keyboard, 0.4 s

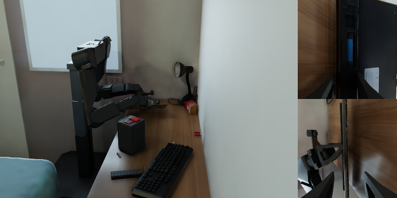R -20 710 1813, 15 51 85, 5 85 -52, 44. L -9 768 1944, 50 58 -65, 9 -78 -63, 32. Camera 799, 0 34 94, 100 0 0

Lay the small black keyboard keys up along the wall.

R> d6 f17 w28 L> a1 x32
